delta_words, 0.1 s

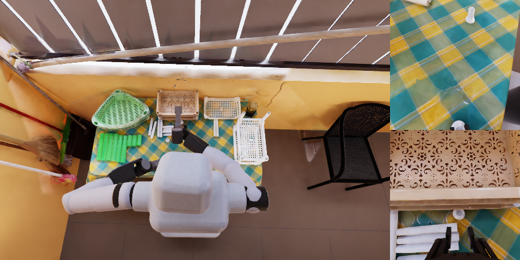R -76 1241 442, 1 85 53, 100 0 -2, 26. L -133 1274 186, 50 85 19, 36 0 -93, 15. Camera 1309, 1 95 31, 100 -1 0

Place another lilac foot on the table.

R right 1 down 15 away 11 tipaway 0 open 1 L down 1 tipaway 0 open 12
